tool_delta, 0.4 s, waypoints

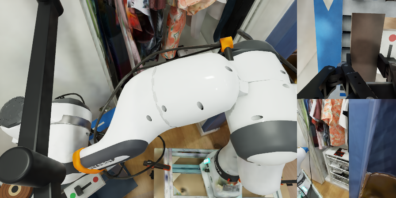R -278 709 154, -2 100 -2, 62 0 -78, 45. Camera 968, 0 89 45, 100 0 0

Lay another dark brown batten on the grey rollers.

R481489560500503503460
